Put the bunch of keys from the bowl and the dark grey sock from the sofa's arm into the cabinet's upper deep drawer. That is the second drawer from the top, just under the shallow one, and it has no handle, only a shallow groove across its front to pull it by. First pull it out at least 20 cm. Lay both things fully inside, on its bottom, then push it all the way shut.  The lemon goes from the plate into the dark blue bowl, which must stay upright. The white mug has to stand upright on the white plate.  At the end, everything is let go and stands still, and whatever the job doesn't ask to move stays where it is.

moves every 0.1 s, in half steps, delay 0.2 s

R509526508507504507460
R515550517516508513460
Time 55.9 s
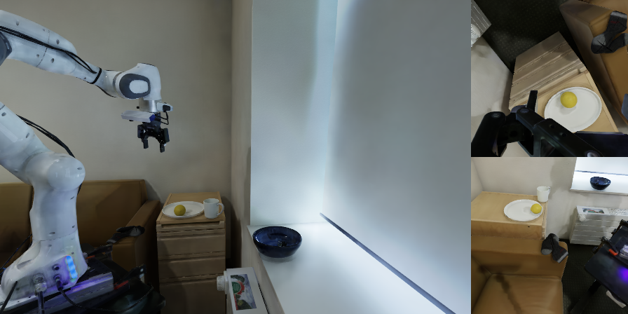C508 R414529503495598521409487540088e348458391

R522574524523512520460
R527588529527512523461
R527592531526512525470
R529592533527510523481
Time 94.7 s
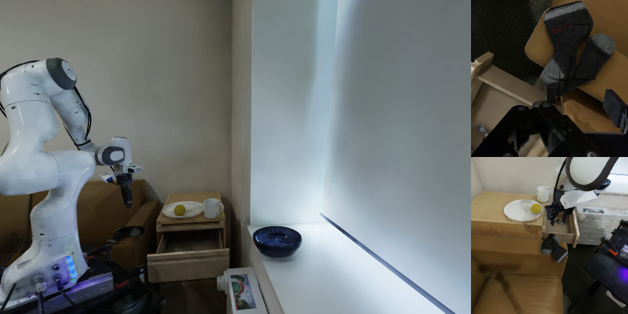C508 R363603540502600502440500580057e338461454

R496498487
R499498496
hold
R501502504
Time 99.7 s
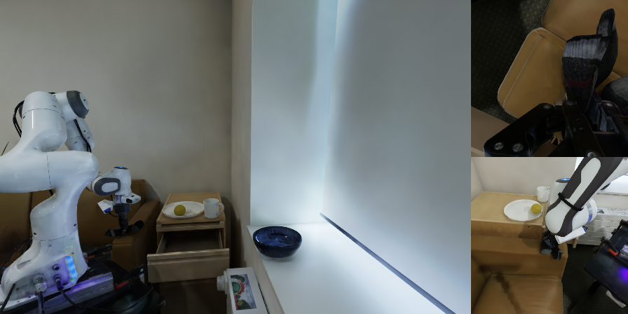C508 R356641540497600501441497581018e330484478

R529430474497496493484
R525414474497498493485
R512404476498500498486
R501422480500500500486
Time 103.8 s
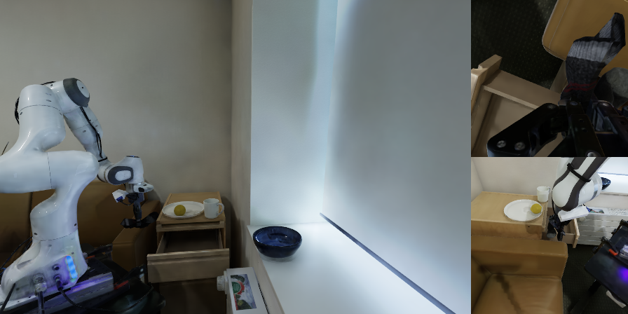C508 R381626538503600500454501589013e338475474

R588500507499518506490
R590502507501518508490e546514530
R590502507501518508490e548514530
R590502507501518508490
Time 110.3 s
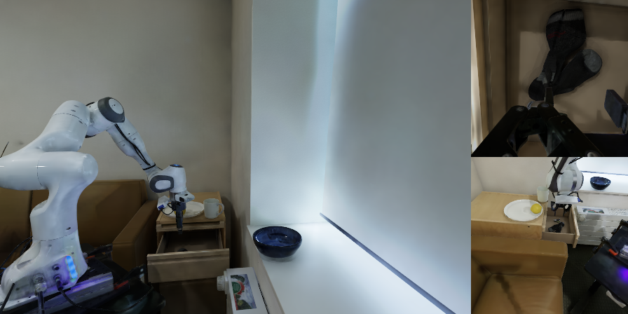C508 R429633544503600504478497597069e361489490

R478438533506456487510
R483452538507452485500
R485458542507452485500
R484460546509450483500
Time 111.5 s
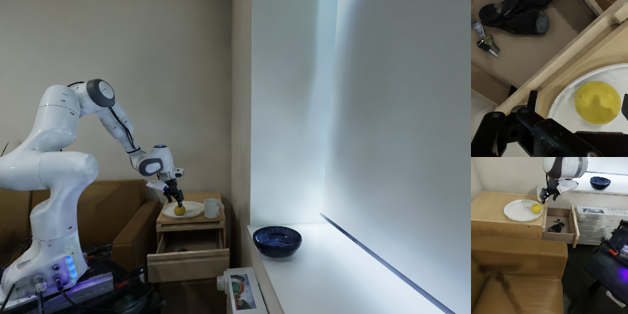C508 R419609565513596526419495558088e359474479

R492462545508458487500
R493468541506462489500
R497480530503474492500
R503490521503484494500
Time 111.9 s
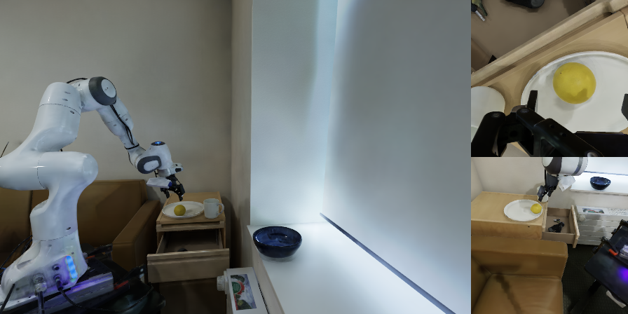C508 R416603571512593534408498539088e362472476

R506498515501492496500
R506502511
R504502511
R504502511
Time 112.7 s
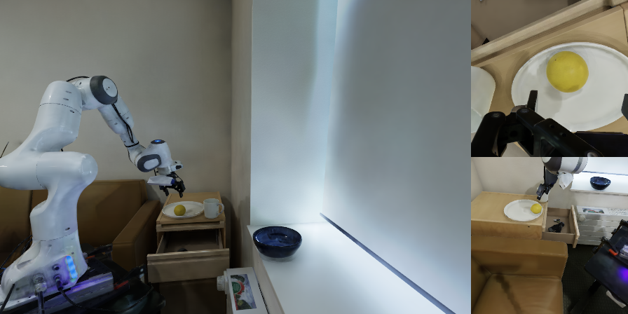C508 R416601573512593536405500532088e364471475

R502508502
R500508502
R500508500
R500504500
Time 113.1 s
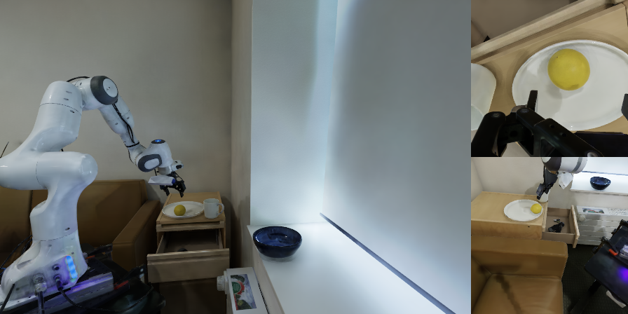C508 R417601573512593536405501531088e364471476

hold
hold
hold
hold
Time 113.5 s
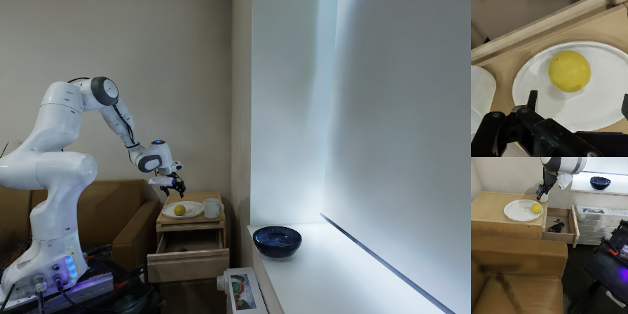C508 R417602574512593535405500532088e364471476

hold
R503520509
R507540519
R511560528
R514574535
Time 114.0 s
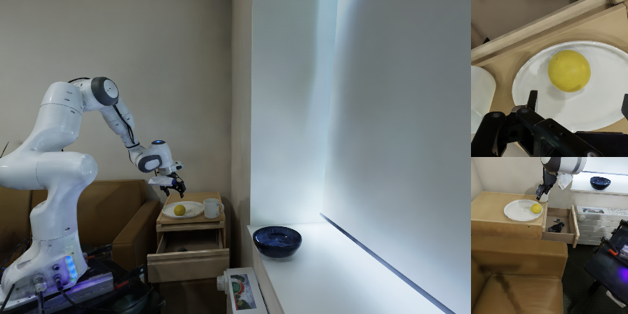C508 R417603574512593535405500532088e365473478

R518580538
R519580542
R517578542
R518570540
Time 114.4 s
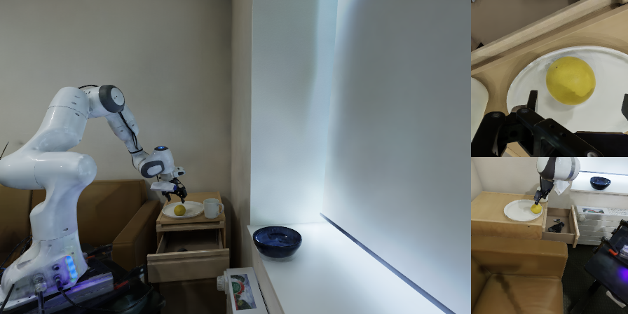C508 R418614578511594533406499533088e367480484

R515554533
R513544529
R512534526
R510528522
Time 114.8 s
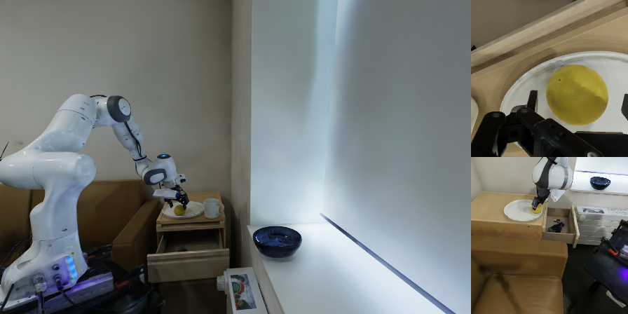C508 R419624581511594533406499533088e370487489

R509522520
R507520515
R506516513
R506510511
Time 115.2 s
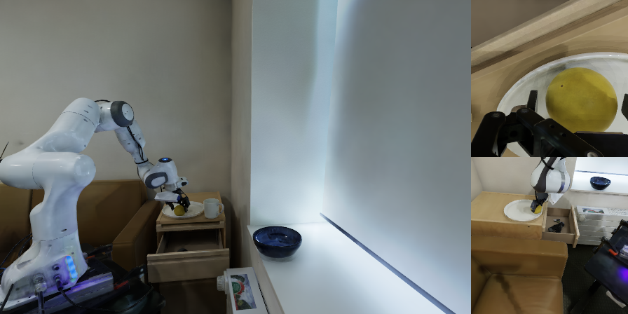C508 R420628583511594533406499533088e371491492

R505504509
R505500507
R503498507
R502496500505498497460
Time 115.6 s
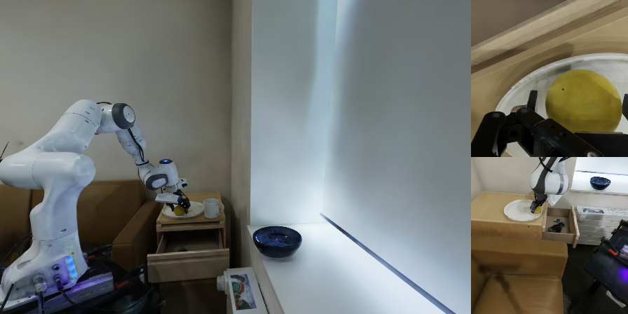C508 R420629584511594533406499533088e371493493

R499494494503498496460
R498494489502498498460
R498496489500496498460
R498496489500496498460
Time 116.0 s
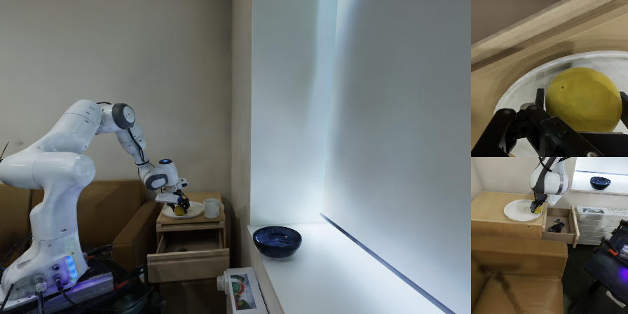C508 R420629584512593535406499534067e371493493

R498498489500496498460
R498498489500498498460
R498498489500498498460
R498498489
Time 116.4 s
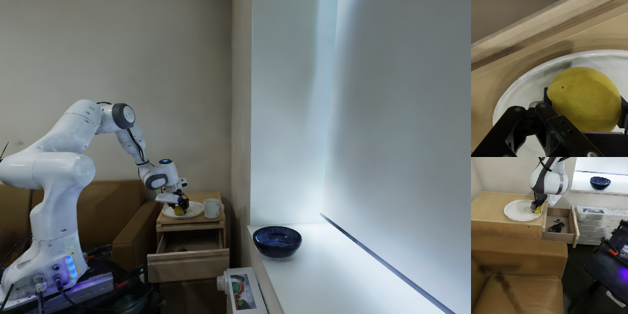C508 R420629585512593535406499534062e371493493

R498498489
R498498489
R498498489
R498498489
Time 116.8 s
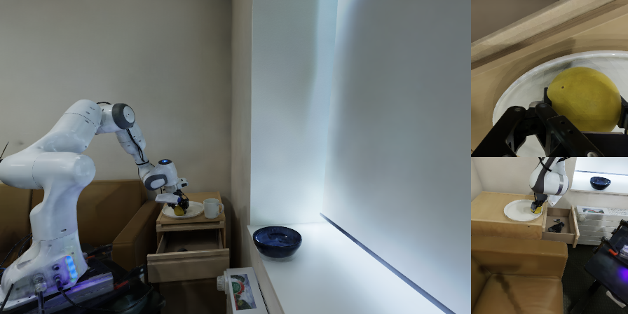C508 R420628584512593536406500533062e371493493

R497498491
R497498495
hold
hold
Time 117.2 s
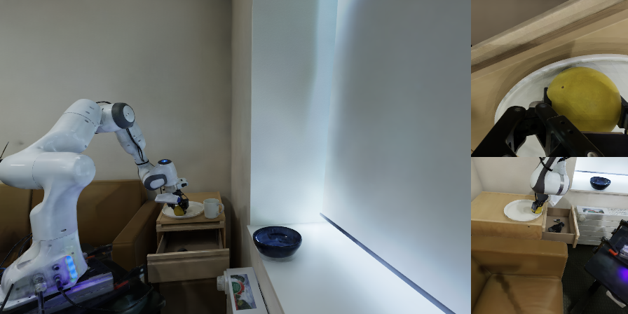C508 R420628583512593535406500533062e371492492

hold
R499498504
R499498504
R499498504
R499498504
R499498504
R499498504
R499498504
R499498504
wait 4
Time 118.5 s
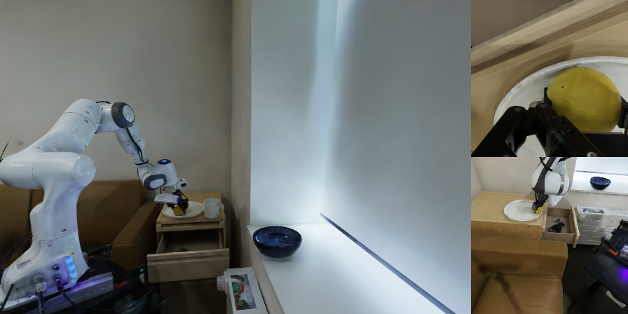C508 R420628583512593535405500532062e370491492

hold
R498462487
R494426475
R492388454
R487360435
R498366418
R512382405495500503490
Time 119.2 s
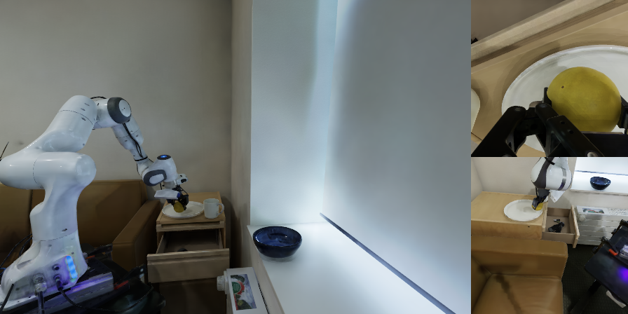C508 R421617581513592536405501532062e368484487

R529416401493500503490
R543442404493500503490
R554466412493500503490
R560480421494496501490
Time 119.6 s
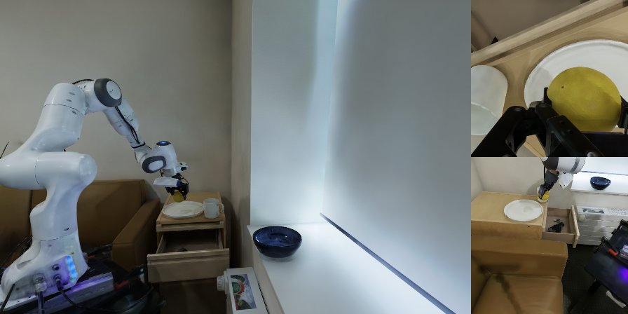C508 R425601569512593535406500533062e367471476

R567488428494494501490
R571488431494494499490
R572488433494494499490
R572486435496494499490
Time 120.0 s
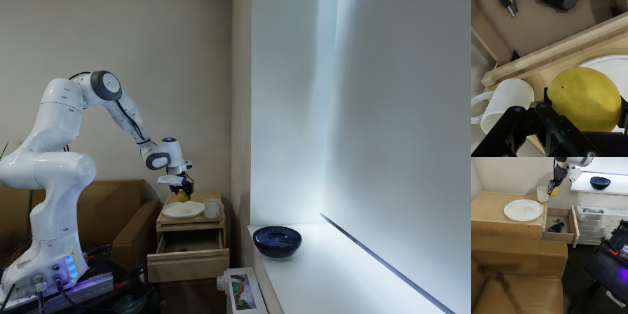C508 R435599558511594532406499534062e371467471

R572486437496492499490
R574486438496492499490
R574486438496492499490
R574486438494494499490
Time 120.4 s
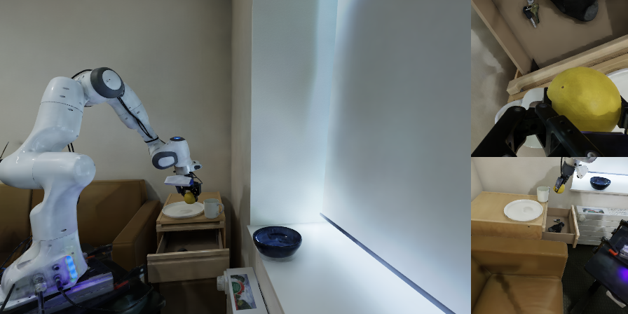C508 R446598549510595530406499534062e376466468

R574486438494494499490
R574486438494494499490e539492472
R575488440496492499490e541494473
R577486440496492499490
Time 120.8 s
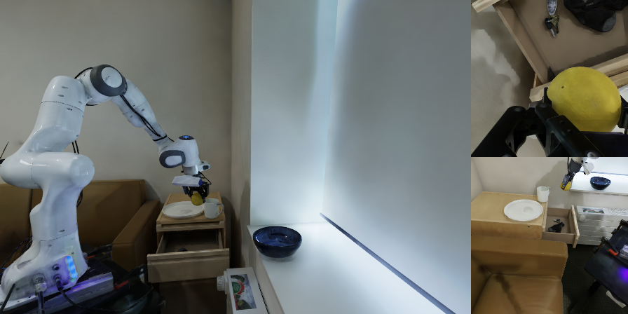C508 R457597539509596528406499533062e380465465

R577486444496494499490
R578486448496494499490
R577486450496494499490
R582488449496492499490
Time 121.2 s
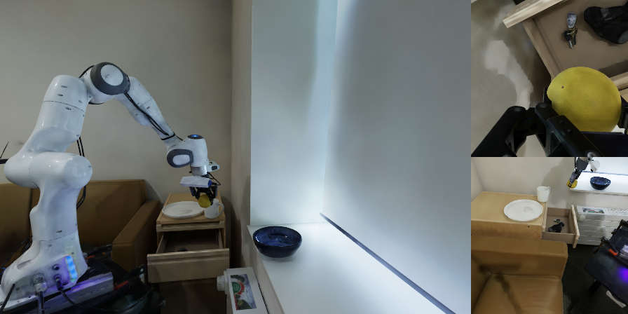C508 R467596529508596526406499533062e385464462

R584488447494492499490
R588492446494494499490
R591494444492494497490
R593498445492494497490
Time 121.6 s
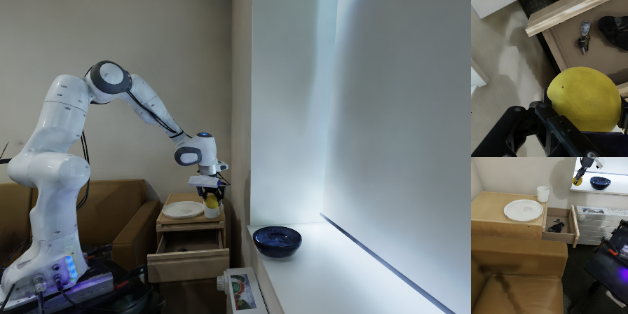C508 R477594521506596526405498532062e389464460

R593502443490494496490
R593506443490494496490
R595506443490494498490
R595506443492494499490
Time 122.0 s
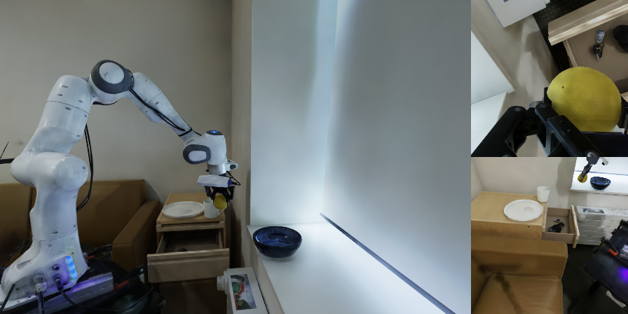C508 R488592512506597524405498532062e393465458

R597506442492494499490
R597508442492494497490
R597508442492494497490
R597508442492494497490
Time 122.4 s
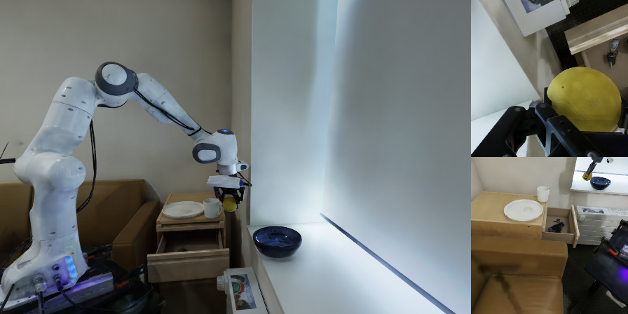C508 R499591503505597523405498531062e398467458

R595508441492496499490
R598510440492496499490e562540496
R598510440492496499490e564542495
R598510440494494497490
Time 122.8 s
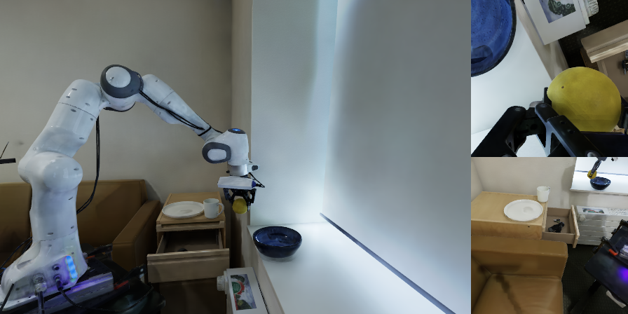C508 R510590493505597522405498531062e404470457

R595512441494494497490
R595512443494494499490
R595514445494494499490
R595514445496496499490
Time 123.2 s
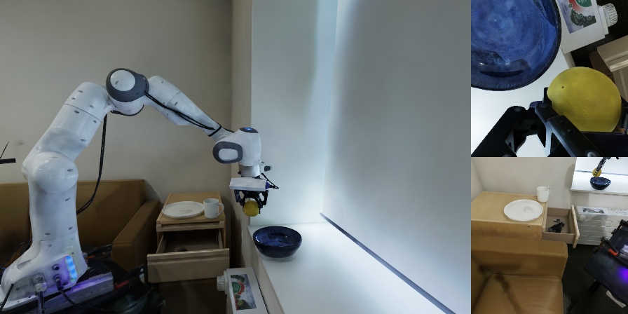C508 R522589483506597522405499531062e411474455

R597516444496496499490
R597518444496496499490
R595534445496496497490
R592548451496496497490
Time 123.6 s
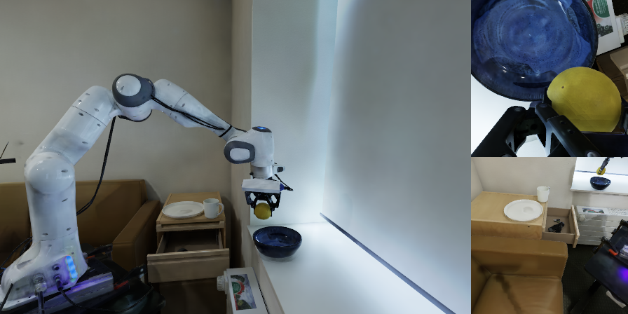C508 R532588474505598521405499531062e418479453

R575576464
R560594480
R544580493
R534578504
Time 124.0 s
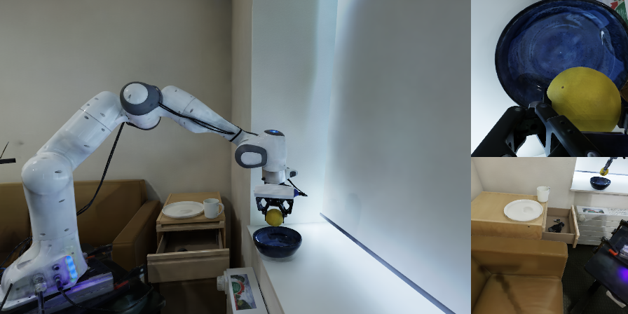C508 R541594467505598519405499531062e425486452

R529570509
R527566511
R525552506503498494490
R526548502
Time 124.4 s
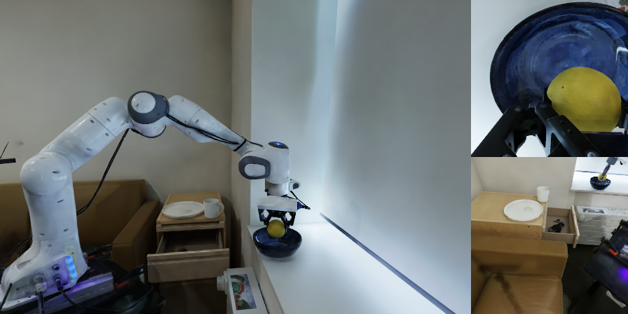C508 R541604467504598519405498530062e428492452

R526544500503498494490
R526540500501498494490
R526540502
R524538504501500494490
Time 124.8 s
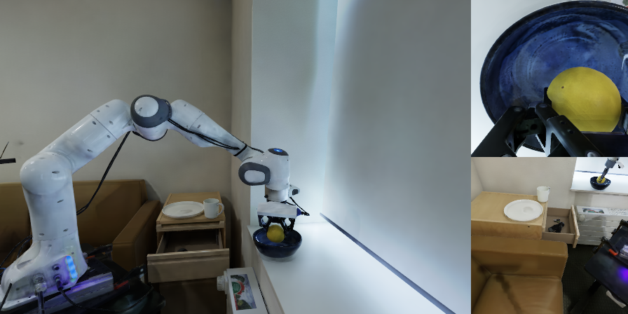C508 R541609467503598519404497529062e430495453

R524538504503500494490
R524538502503500494490
R524536502503500494490
R524528500501498494490
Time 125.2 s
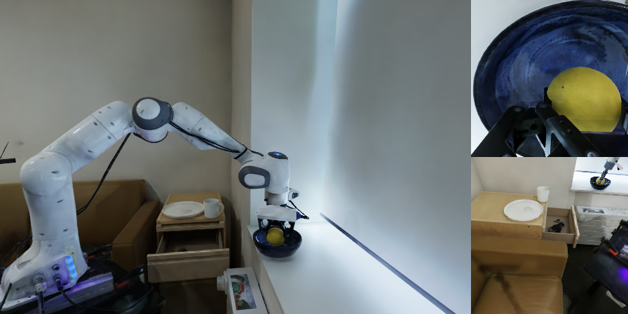C508 R541612468503598519404497529062e430496453

R524524500501498494490
R524518500501498494490
R524518500501500494490
R524518500501500494490
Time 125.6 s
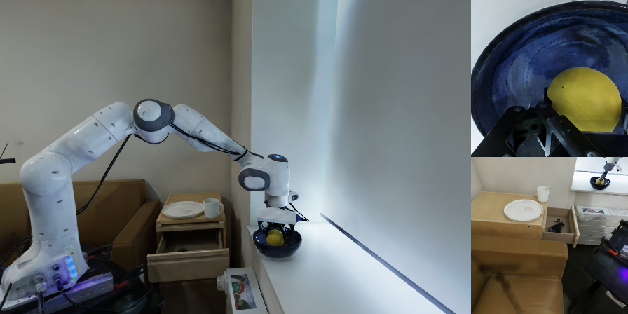C508 R541613468503598519404497529062e431498453

R524518500501500494490e515516484
R520516499e513514484
R513512496
R507506493
hold
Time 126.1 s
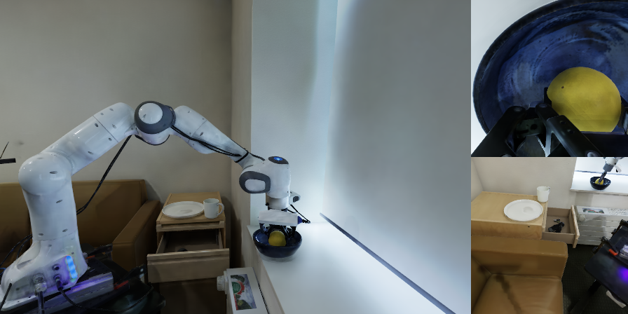C508 R544615468506598520405499530062e432499452

hold
R497496504
R496498501
R496498499
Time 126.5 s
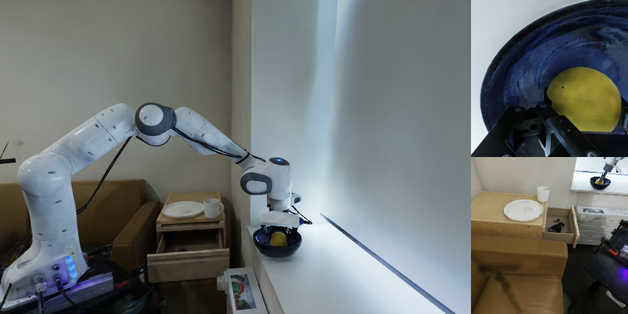C508 R545616468506598520404500529062e433500451

R496498499
R496498499
R496498499
R496498499
R496498499
R496498499
R496498499
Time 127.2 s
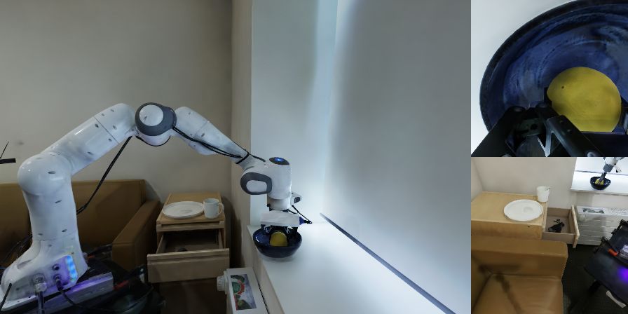C508 R545616468506598519404500529062e433500451

R496498499
R496498499
R496498499
R496498499
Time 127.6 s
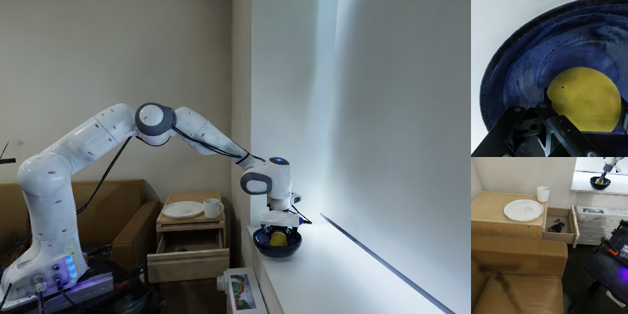C508 R545616468506598519404500529062e433500451

R496498499500500500514
R496498499500500500511
R496498499500500500511
R498496500500500500505
R495462491
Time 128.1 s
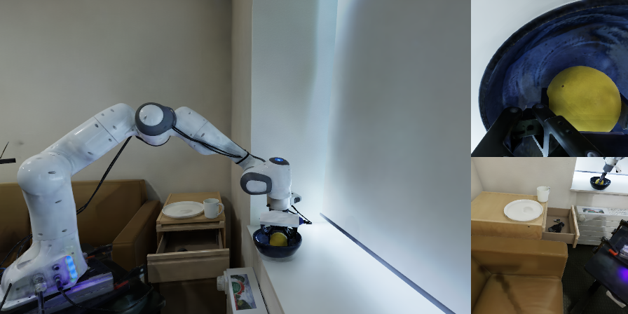C508 R544615468506598519404500529073e433499451

R493428483
R488386476
R481358470
R456368474
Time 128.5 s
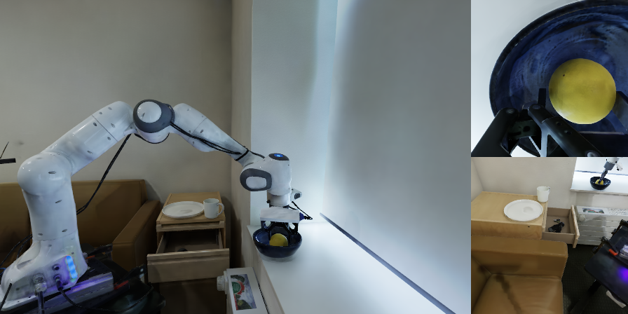C508 R545608466508598519404502529072e430494450

R432388480
R408438490501500506500
R392476500501500506500
R386504505
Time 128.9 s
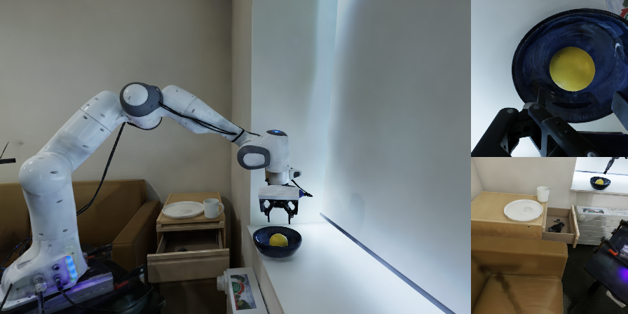C508 R541588463508598519404502529072e423482448

R390518503
R392520502
R394516500
R398516501500498498500
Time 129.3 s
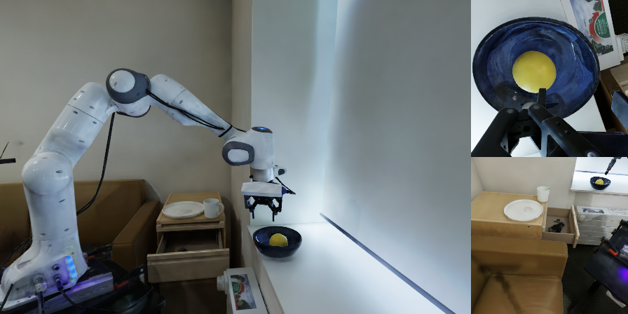C508 R525590465505598520405499530072e414473448

R402516504
R406522506502494498474
R410528507504494499474
R419538510507490497477
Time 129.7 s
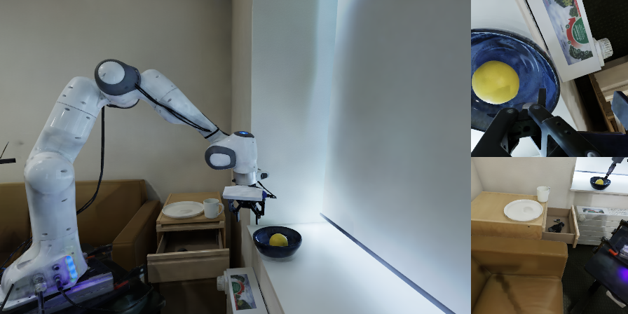C508 R510594466505598519404499530070e407467446

R424544515509490497487
R433552521511488496500
R441556524511488496500
R447560525513486496500
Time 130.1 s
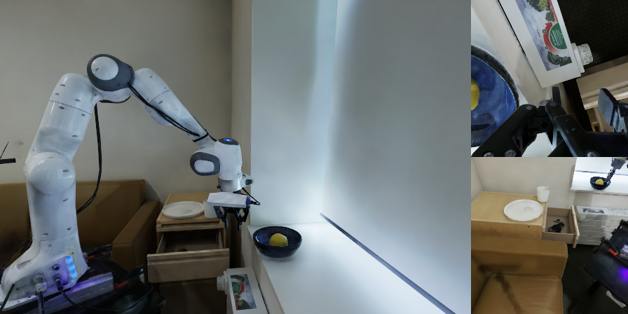C508 R496601469504598521403498525047e403464445

R453564524513486496500e522514500
R460568522513486496500
R466574519513488496500
R468580519511488496500
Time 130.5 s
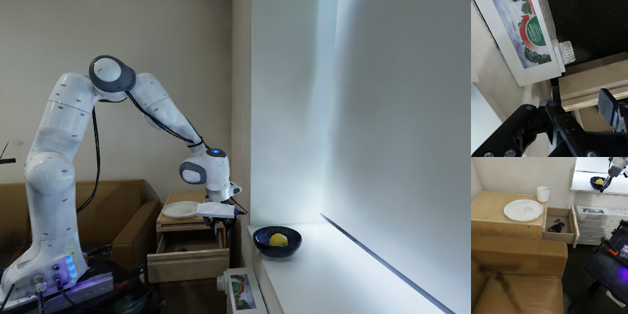C508 R485610474502596526402497519047e403464446

R468584521511486496500
R468588523511486496500
R469588525511486496500
R470590523511486496500
